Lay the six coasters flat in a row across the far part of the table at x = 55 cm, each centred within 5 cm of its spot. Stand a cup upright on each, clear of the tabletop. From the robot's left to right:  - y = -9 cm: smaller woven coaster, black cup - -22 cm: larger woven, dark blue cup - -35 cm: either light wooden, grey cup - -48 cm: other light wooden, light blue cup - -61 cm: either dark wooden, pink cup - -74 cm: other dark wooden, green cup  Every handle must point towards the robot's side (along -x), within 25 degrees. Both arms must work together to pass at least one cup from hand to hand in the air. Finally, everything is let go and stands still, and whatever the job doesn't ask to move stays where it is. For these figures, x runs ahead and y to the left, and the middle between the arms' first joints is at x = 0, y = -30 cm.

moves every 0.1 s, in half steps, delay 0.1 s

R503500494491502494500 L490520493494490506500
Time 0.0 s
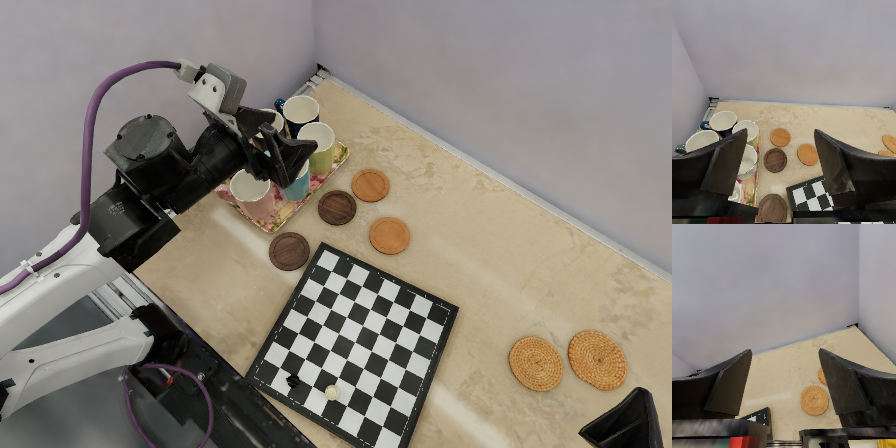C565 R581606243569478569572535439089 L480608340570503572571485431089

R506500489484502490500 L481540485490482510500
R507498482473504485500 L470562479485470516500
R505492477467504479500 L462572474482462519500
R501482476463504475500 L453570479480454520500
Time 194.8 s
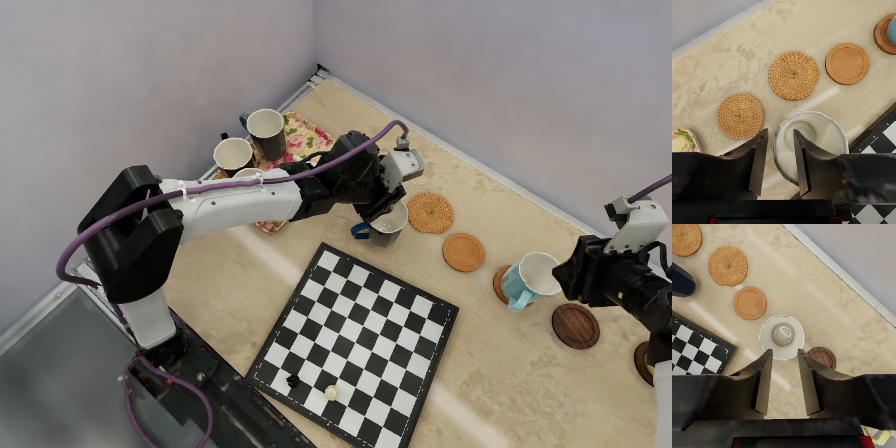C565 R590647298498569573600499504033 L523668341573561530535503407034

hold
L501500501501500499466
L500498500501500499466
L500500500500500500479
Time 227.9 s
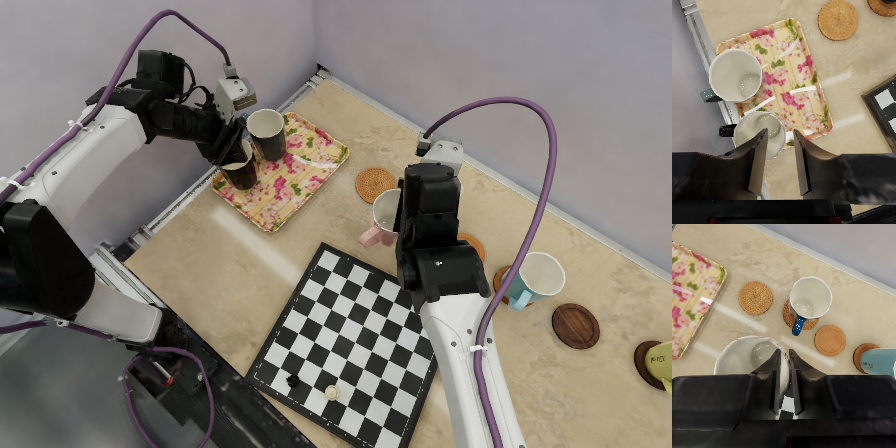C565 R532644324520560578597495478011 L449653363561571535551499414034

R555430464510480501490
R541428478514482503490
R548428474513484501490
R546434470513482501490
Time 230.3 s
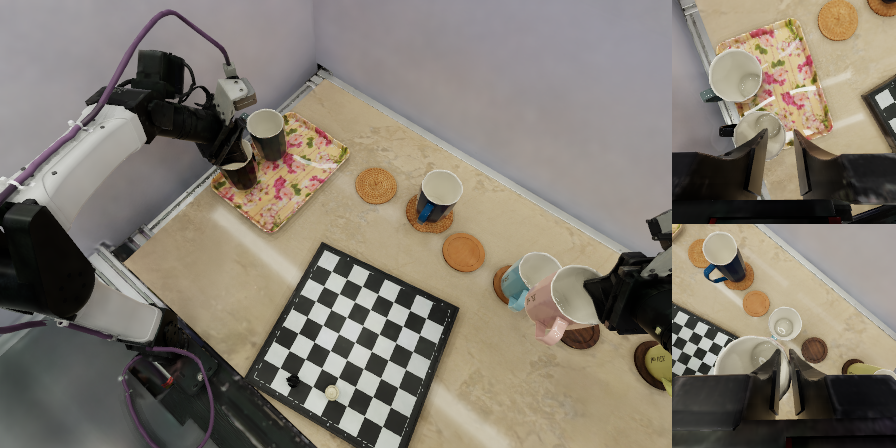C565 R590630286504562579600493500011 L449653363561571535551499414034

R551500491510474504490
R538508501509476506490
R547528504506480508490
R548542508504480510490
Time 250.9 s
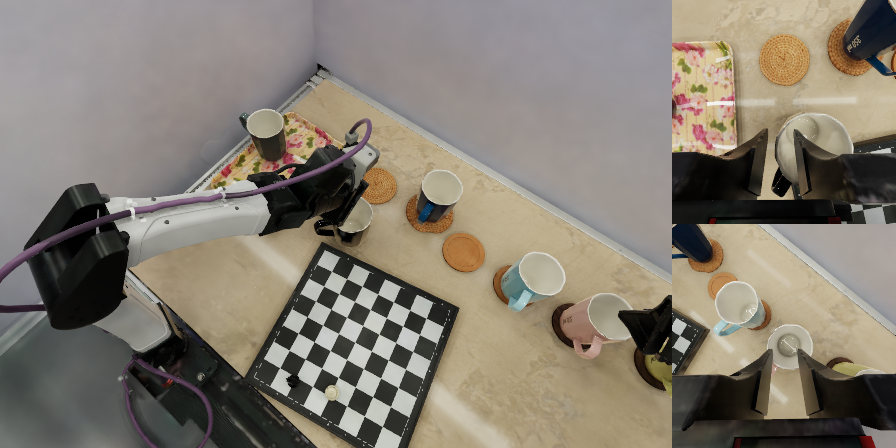C565 R612647280497559580600500504033 L500669342544571555575504434022

L501496501501500499478
L497500500500500500492
L497498500500500500492
L497498500500500500492
L500468503501500499492
L504440504504500496492
L507404510506496494492
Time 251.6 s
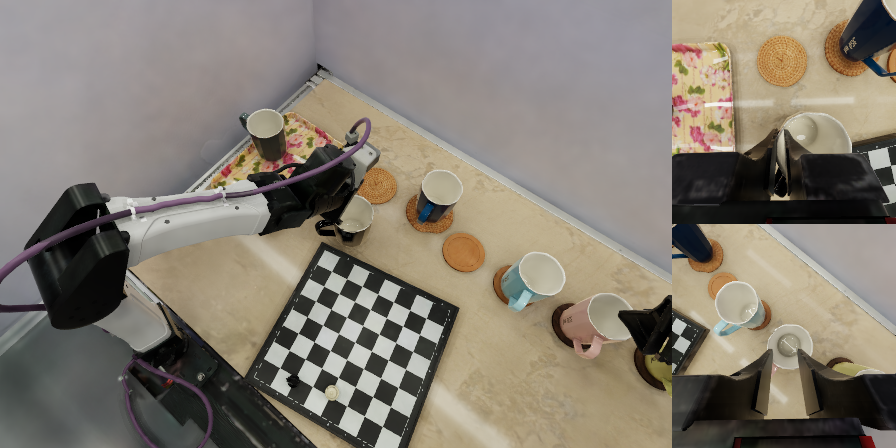C565 R612647280497559580600500504033 L501669341545571554575503434009

L511370514507492493492
L520340534508478489492
L520358534511478486492
L519362541508466486492
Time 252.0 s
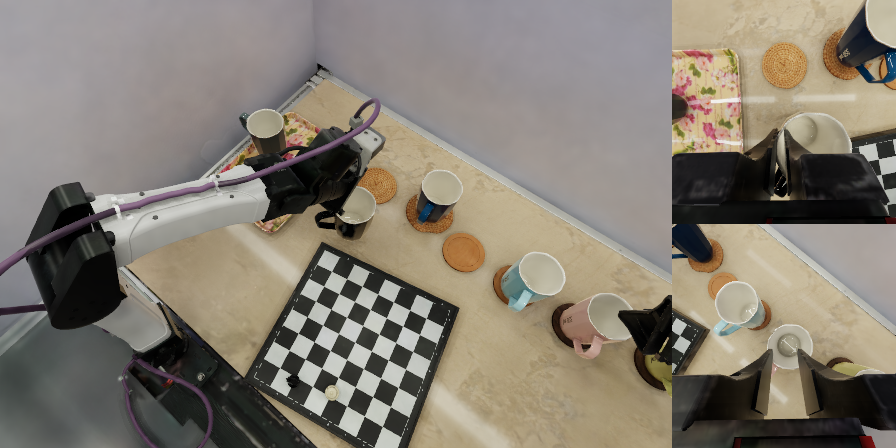C565 R612647280497559580600500504033 L503654345543570556577503437009

L515400545503456491492
L516414555499446496492
L522436566500440494492
L516456566500438494492
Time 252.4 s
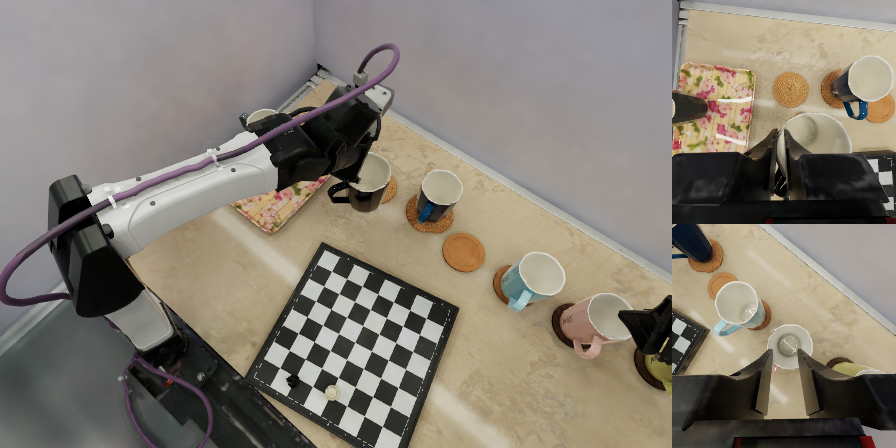C565 R612647280497559580600500504033 L507643353533570564588501453009

L512482565501436496492
L509496565501434496492
L506516556504440496492
L501524545504446496492
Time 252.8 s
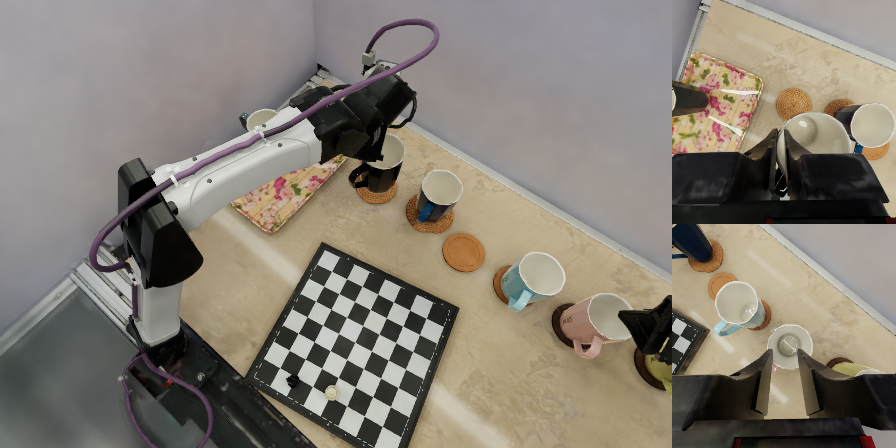C565 R612647280497559580600500504033 L512647362516572568597501476009

L493522533506456497492
L493506530508462497492
L496490527511470494492
L496482524513476493492
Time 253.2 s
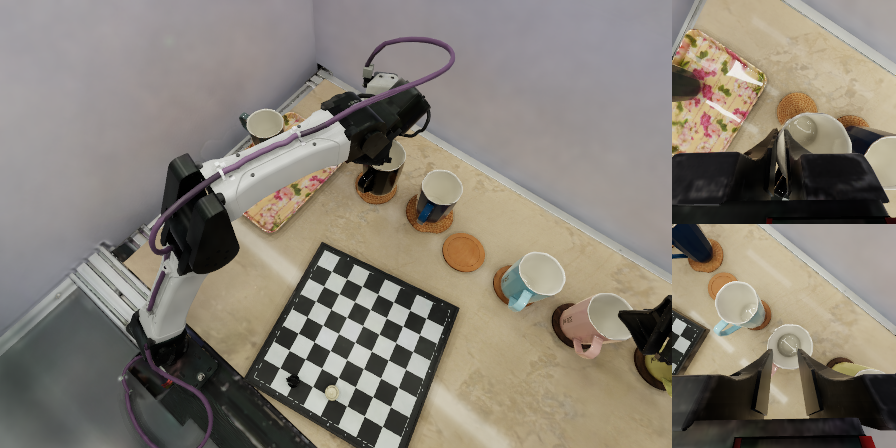C565 R612647280497559580600500504033 L512658365503575567600503491009

L495478520514482494492
L493478518513484496492
L493482518513486496492
L496488518511486497492
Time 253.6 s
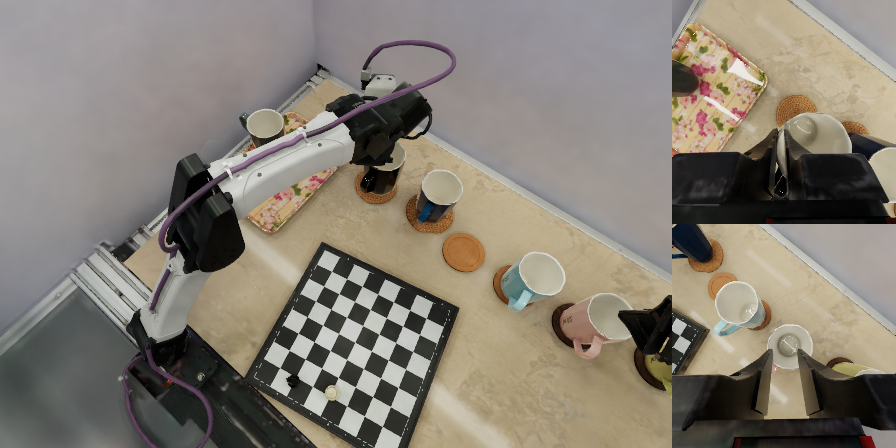C565 R612647280497559580600500504033 L512659366502574567600502495009

L496494518511486497492
L496496518511488500492
L496492518513488498492
L495484517513490498492
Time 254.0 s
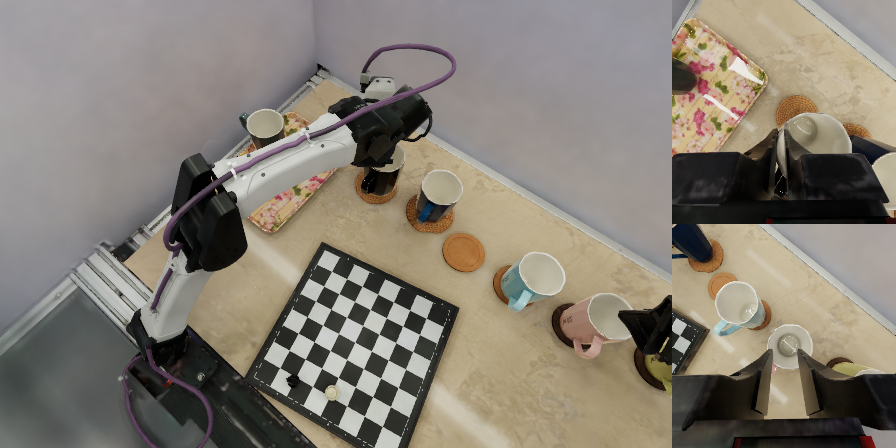C565 R612647280497559580600500504033 L512661366500575567600503497009

L495480517513490496492
L496478516511490497492
L496476516511490497492
L496474516511490497492
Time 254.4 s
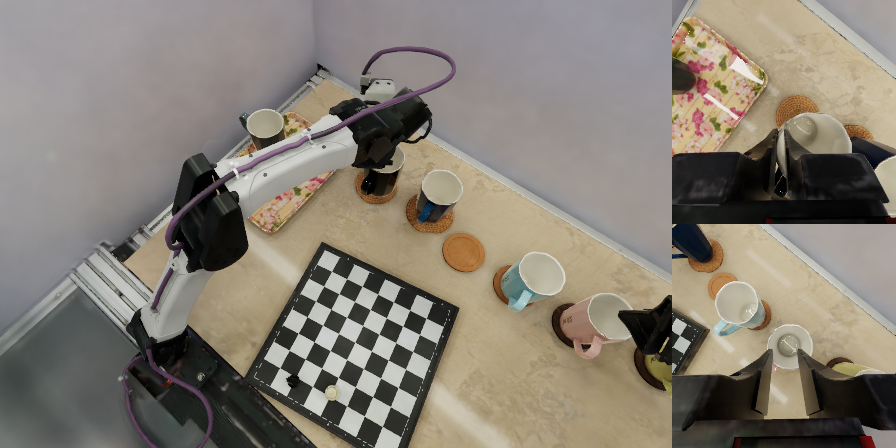C565 R612647280497559580600500504033 L512662366500574567600503498009

L496474516511492497492
L499476513508494497492
L502478510507496496492
L504480507506498497492
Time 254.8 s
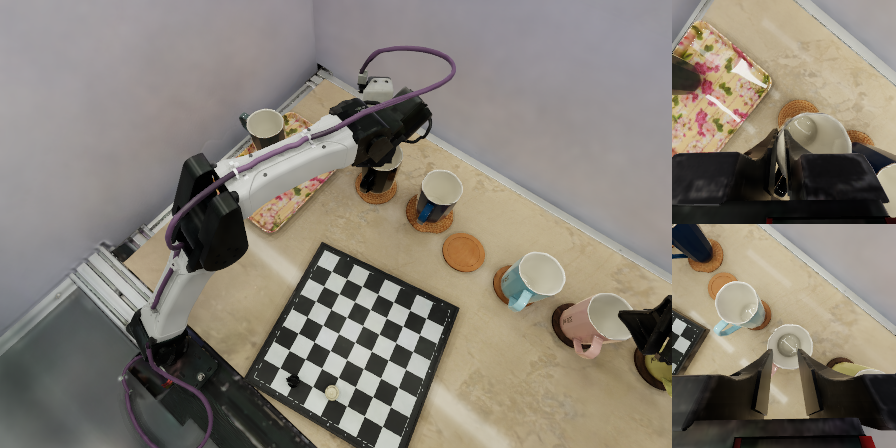C565 R612647280497559580600500504033 L511661367497572569600503501009

L504484504
L504488501
L501496499
hold
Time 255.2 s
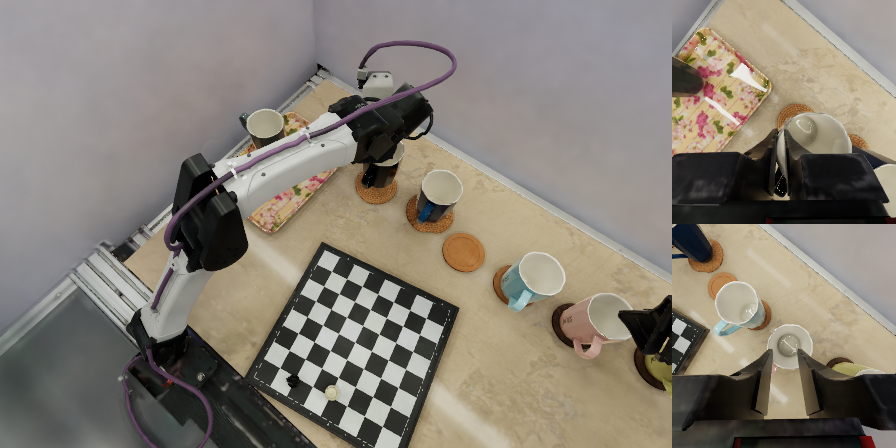C565 R612647280497559580600500504033 L511659368497571571600502502009

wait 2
L501512499
L501524499
L501536499
L500550497
L496554496
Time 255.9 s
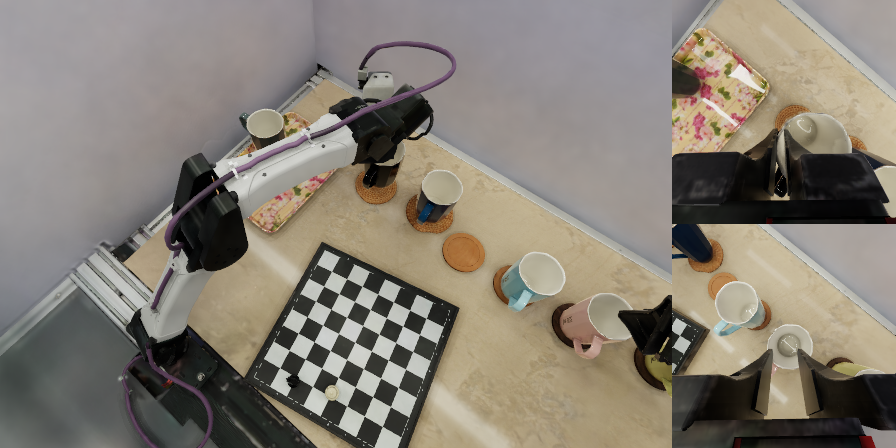C565 R612647280497559580600500504033 L512661369498570571600501502009

L496550496
L499534496
L499524499
L497514497
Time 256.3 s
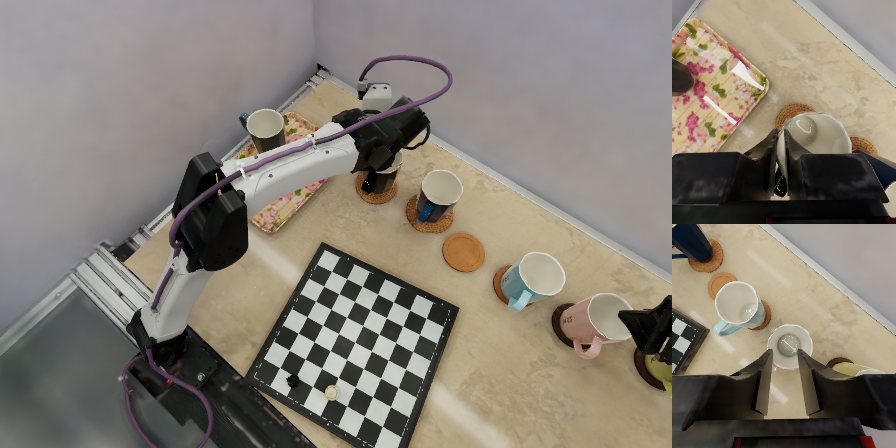C565 R612647280497559580600500504033 L512666369497570571600502502009

L496514496
L494512494499502501526
L493510493497502503526
L493476493497502503524
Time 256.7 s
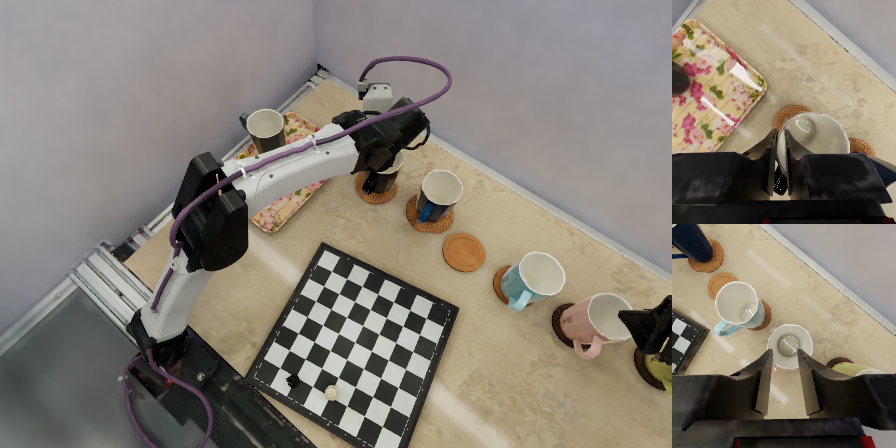C565 R612647280497559580600500504033 L513666369499569572600500502032

L489448489496502504500
L477412489500498506500
L466392489501494507500
L438406489510486513511
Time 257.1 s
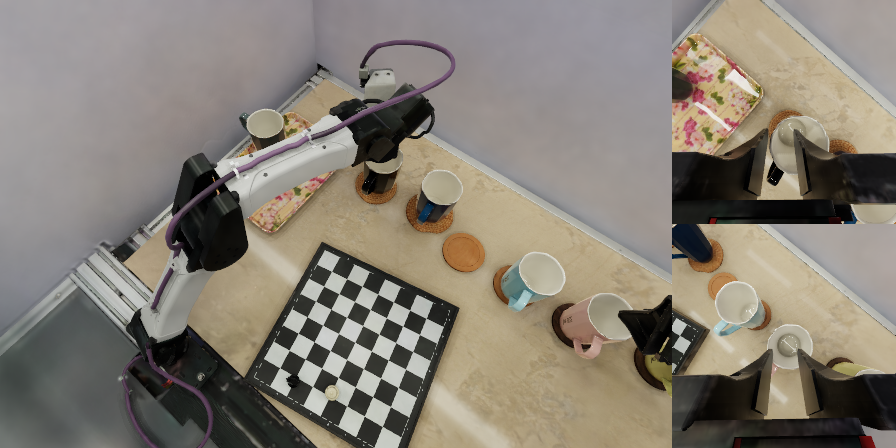C565 R612647280497559580600500504033 L514654371501566575600495503034

L415416490516478515511
L397444494523472520524
L390464498526468519517
L388492506530466521526
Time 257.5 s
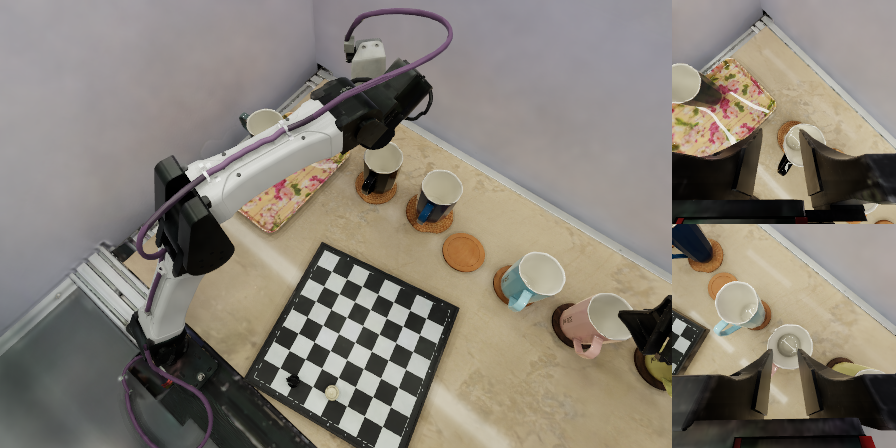C565 R612647280497559580600500504033 L504640371490556582599497514060

L394506517533466518516
L396518521537466517524
L397520525538466515514
L400522525540466517510
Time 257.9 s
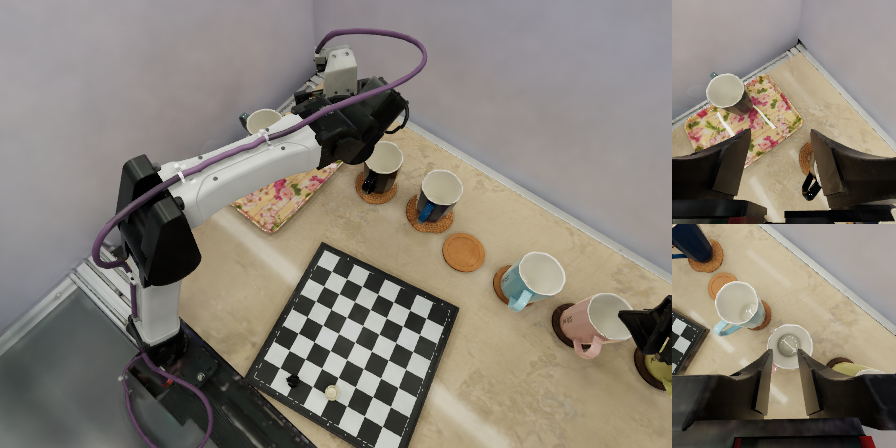C565 R612647280497559580600500504033 L489643373473540587595500530088

L403522525538466518500
L429514518527476515500
L434516514526478517500
L436516511523480517500
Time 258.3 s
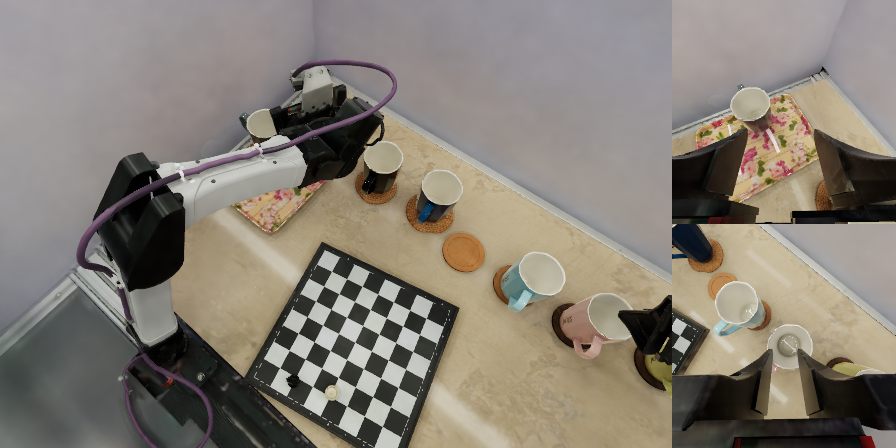C565 R612647280497559580600500504033 L478645377459523588590498543088

L445520502517484517500
L448520505514484517500
L455516503511486514500
L460520500507490515500
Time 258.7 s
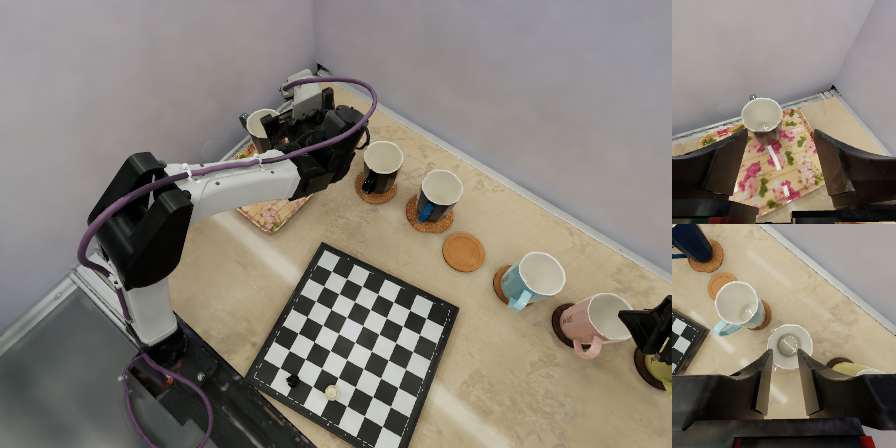C565 R612647280497559580600500504033 L471647379450511586586495551088

L462526502503492517500
L467530502500494517500
L472536500497494517500
L477542500493496518500
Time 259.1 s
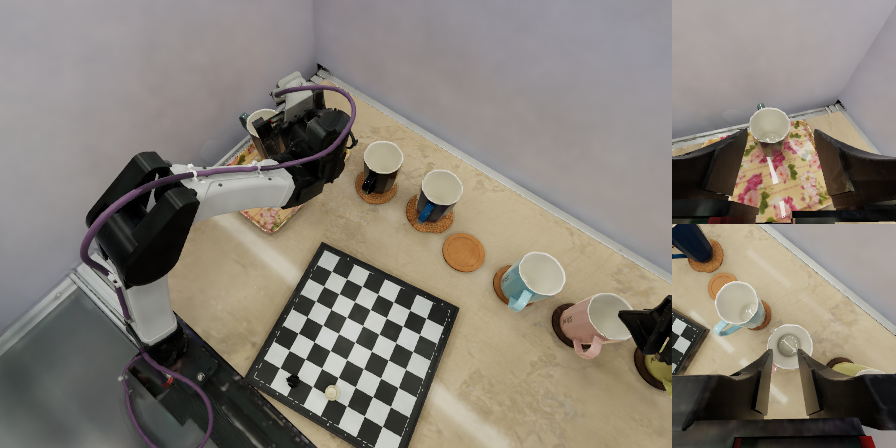C565 R612647280497559580600500504033 L466645379445504583583491555088

L480552500492498520500
L480558500489498523500
L480560500489500523500
L482556502488500521500
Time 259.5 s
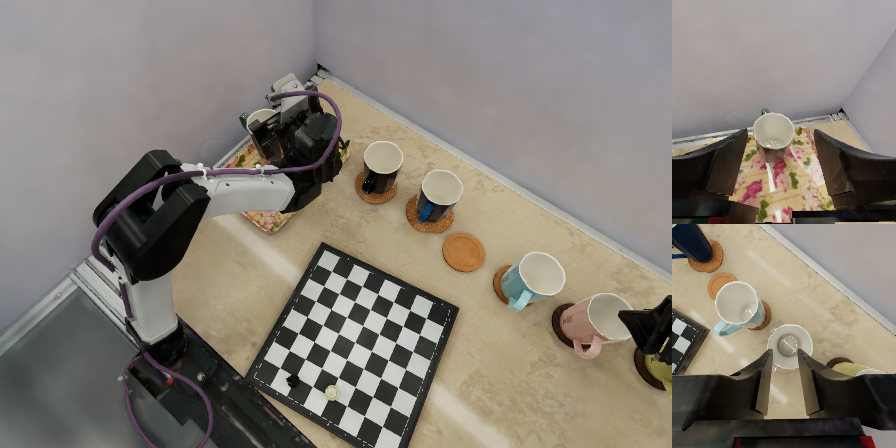C565 R612647280497559580600500504033 L464646380441500581580490559088

L489550500486502520500
L494544500486504520500
L497546500483506520500
L500550500482508521500
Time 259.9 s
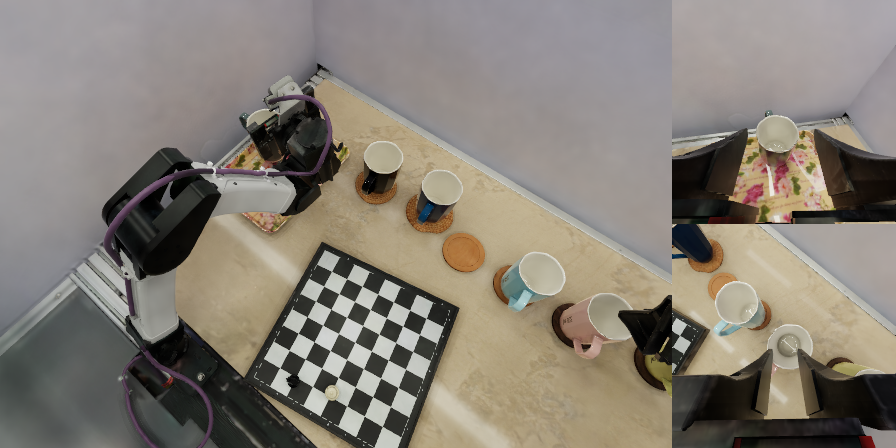C565 R612647280497559580600500504033 L462645380439499579579488561088

L500552500482508521500
L500550500483508520500
L503534503487508516500
L504512504494508506500
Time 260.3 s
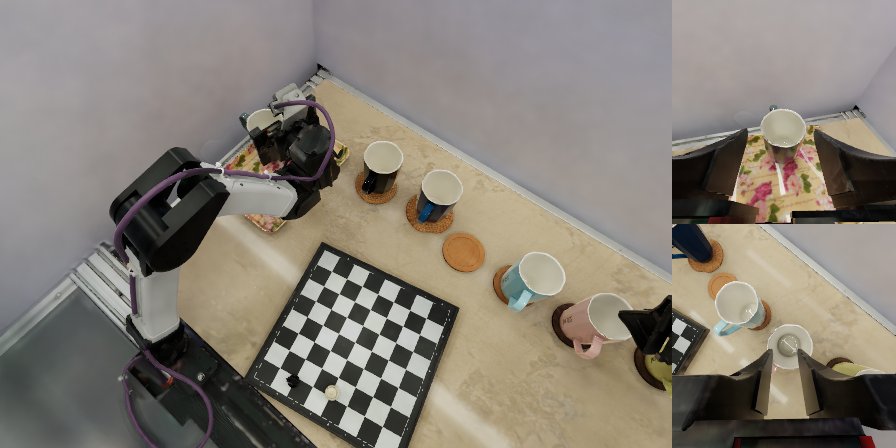C565 R612647280497559580600500504033 L462652379440500580580500560088

L506496506
L503494503
L501492501
L500490500
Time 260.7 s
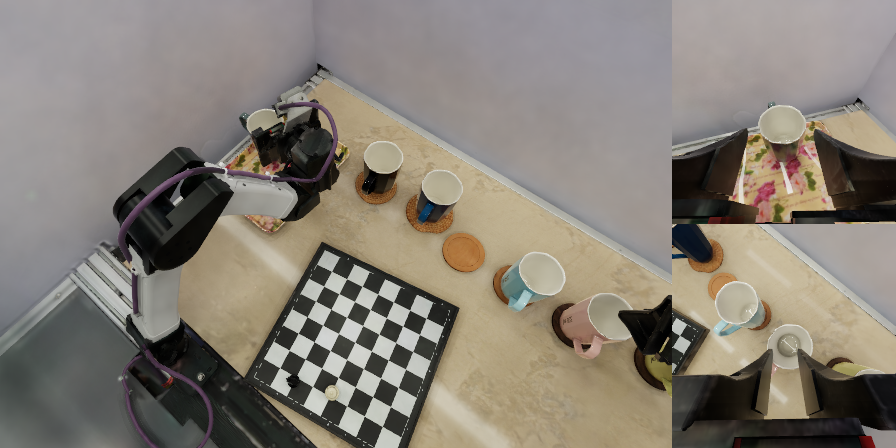C565 R612647280497559580600500504033 L462653380442500582582502558088

L499490499
L499490499
L499488499
L499488499
